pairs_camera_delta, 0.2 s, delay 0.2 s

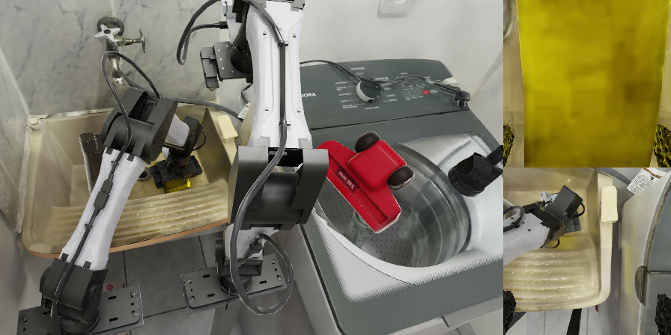R -31 -163 674, -26 21 94, 95 -15 29, 94. L -237 38 1090, -27 45 85, 85 -30 43, 94. Camera 1253, 14 -63 -77

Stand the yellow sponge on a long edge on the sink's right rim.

L: position x=-3 y=+4 z=+13 rotation rx=+0.7 ry=+1.2 rz=+0.7
